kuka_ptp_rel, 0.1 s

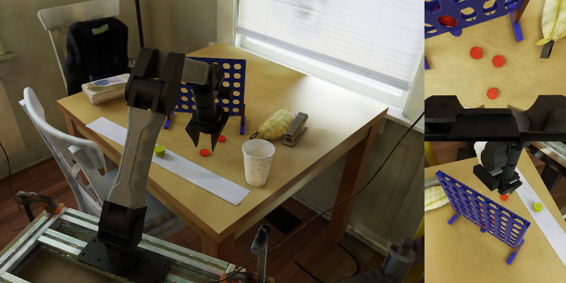R joints 0 128 100 -48 1 2, 443 -5 46, 25 -2 -97, -4 -100 1, 53. Camera -405 -364 726, 75 30 -59, 37 -93 0

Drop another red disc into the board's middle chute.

PTP_REL {A1 0.10, A2 0.69, A3 0.72, A4 -0.09, A5 0.08, A6 0.17}
GRIP(52.9)
